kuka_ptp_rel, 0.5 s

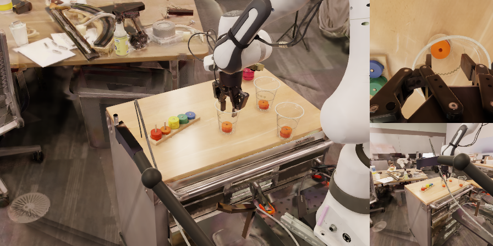R joints -10 25 12 -128 -11 151 -98, 532 35 81, -1 0 -100, -93 -36 1, 47. Camera -492 669 913, 73 -34 -59, -42 -91 0

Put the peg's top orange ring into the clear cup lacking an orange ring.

PTP_REL {A1 -0.71, A2 -2.17, A3 0.80, A4 -0.97, A5 1.66, A6 -2.76, A7 -0.47}
GRIP(46.9)
